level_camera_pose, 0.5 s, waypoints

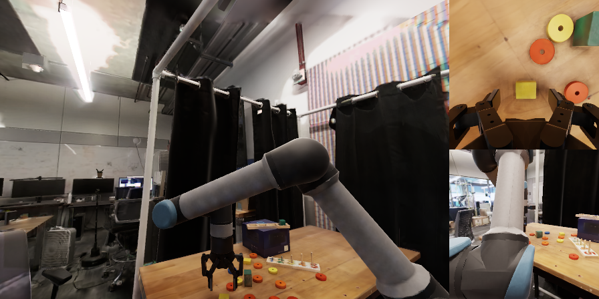R -13 350 640, 0 100 0, 100 0 -3, 65. Camera 392, 0 -14 99, 100 2 0
R497588410500600500600500497065

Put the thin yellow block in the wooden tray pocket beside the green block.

R497592410500600500600500497044
